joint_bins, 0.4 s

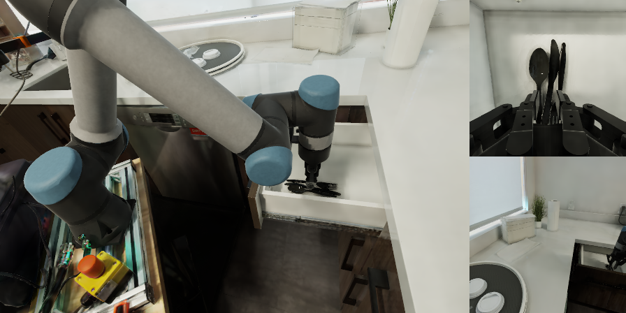R joints -277 -60 109 -140 -86 -170, 80 -585 -99, 7 -2 -100, 95 -29 7, 23. Camera -351 -446 420, 73 10 -67, -1 -99 -16

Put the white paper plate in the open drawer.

142 133 102 155 126 155 70
